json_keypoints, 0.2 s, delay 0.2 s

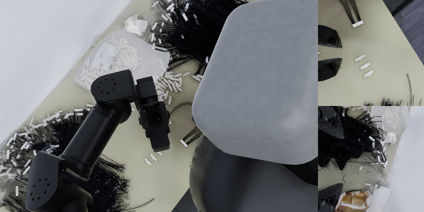R 264 -447 245, 52 20 -83, 37 -93 0, 92. L 182 73 43, -30 22 -93, 62 79 -1, 20. Camera 145 116 937, 11 -13 -99, -78 -62 0
{"right": {"points": [201.1, -471.6, 343.9, 243.0, -394.8, 244.4, 284.4, -499.3, 244.6]}, "left": {"points": [217.3, 46.3, 154.8, 194.0, 88.6, 43.0, 169.1, 56.8, 43.5]}}

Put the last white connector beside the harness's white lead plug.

{"left": {"points": [236.4, -10.7, 157.7, 245.8, 31.2, 43.8, 206.5, 18.7, 43.4]}}
